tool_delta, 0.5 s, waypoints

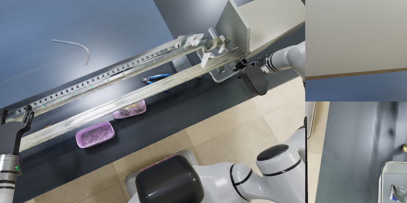R 342 788 323, -13 97 22, -51 -26 82, 26. L -407 627 132, -15 27 95, 99 -2 16, 66. Camera 886, 0 97 25, 100 0 0

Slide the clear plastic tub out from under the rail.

R519500544498499504499
